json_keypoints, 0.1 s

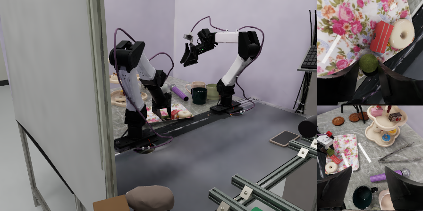R 251 -205 249, 47 81 -35, 86 -50 0, 87. L 92 59 37, 15 -54 -83, -77 -59 25, 44. Camera -881 879 583, 73 -58 -36, -62 -78 0
{"right": {"points": [194.5, -302.6, 290.1, 204.8, -178.3, 248.8, 297.1, -232.0, 248.4]}, "left": {"points": [74.5, 124.4, 135.7, 67.6, 40.1, 44.7, 116.9, 78.2, 28.5]}}

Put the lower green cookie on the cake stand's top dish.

{"right": {"points": [194.3, -302.5, 290.1, 204.4, -178.1, 248.9, 297.1, -232.0, 248.4]}, "left": {"points": [75.3, 121.2, 177.0, 71.8, 36.4, 87.2, 116.9, 70.8, 72.1]}}
